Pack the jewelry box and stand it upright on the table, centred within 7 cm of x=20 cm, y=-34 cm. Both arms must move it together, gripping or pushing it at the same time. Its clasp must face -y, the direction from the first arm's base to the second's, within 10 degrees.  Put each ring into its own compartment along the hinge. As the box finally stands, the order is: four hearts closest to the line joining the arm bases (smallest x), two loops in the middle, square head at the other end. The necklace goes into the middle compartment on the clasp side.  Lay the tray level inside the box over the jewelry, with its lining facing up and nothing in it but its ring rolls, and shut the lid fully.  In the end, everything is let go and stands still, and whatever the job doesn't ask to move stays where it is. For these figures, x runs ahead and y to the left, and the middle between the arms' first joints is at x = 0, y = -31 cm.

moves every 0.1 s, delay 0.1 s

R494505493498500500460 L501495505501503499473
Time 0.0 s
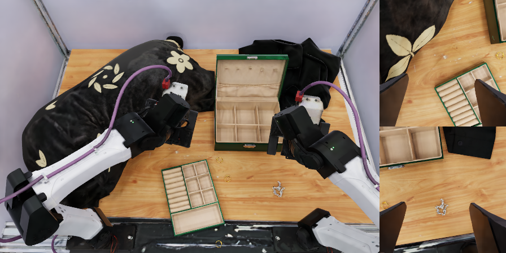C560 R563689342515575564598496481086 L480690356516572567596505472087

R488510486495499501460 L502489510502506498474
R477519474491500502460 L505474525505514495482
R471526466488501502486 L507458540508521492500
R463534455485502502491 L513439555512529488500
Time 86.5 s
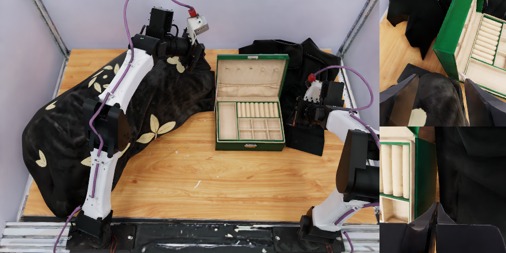C560 R576727384469575559593536505000 L507684416588541522528492404061

R501498501
R501498501
R501498501
R502498501
R502499501
R502499501
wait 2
L506502500
L513503501
L523507502
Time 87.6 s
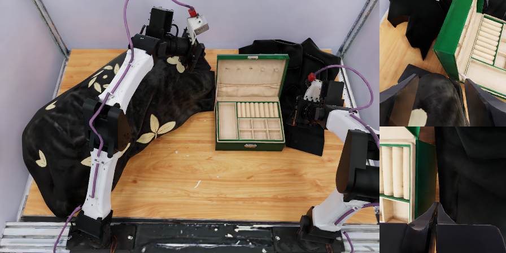C560 R576726384469575559594535505000 L508683416589541523528492404061

L533510503499499500500
L535514505
L532517505498496501500
L519512497503495501500
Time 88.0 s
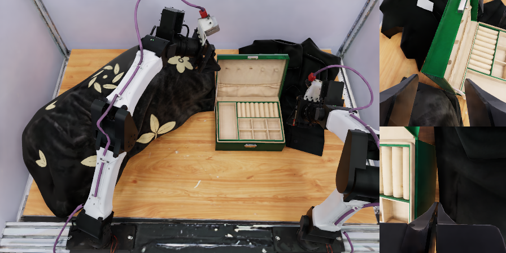C560 R576726384469575559594535504000 L517684415590539520525494403061

L508505488509494501500
L503499474515495500500
L503478467523496498500
L507464466530498495500
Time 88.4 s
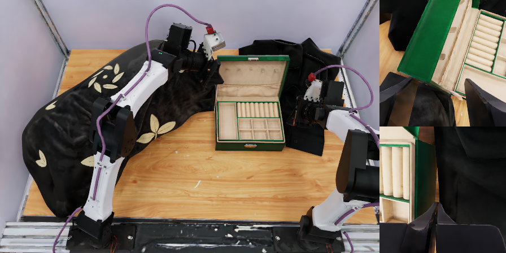C560 R576726384469575559594535504000 L518694409587543523528496404061

L509465467533499495500
L508475471533499495500
L505486474532498497500
L502493476530501501500
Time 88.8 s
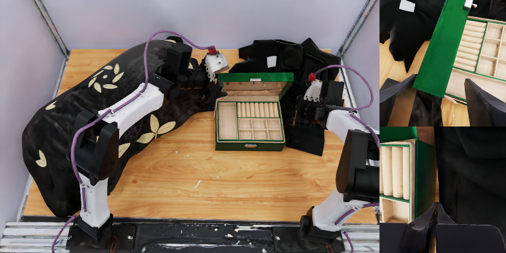C560 R576726384469575559594535504000 L520689393589534529525518405061

L500495477528504505500
L499496480526508510500
L497500481524511513500
L496508480524511515500
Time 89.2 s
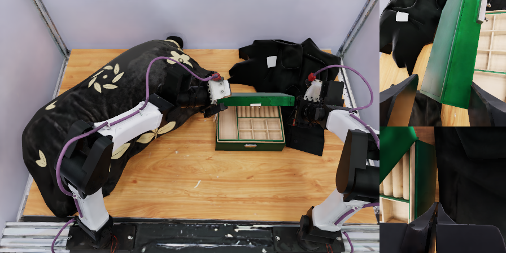C560 R576726384469575559594535504000 L521691384590532529515540410061

L494521474523512517500
L494533470523511517500
L495537471524510516500
L494535478523507513500
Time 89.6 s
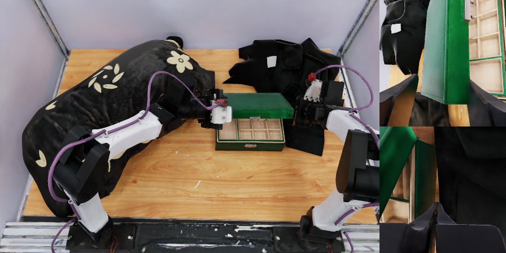C560 R576726384469575559594535504000 L521697374589539523495558419061

L495528487524505509500
L495518496522503505500
L496511501520502503500
L496506504517501501500
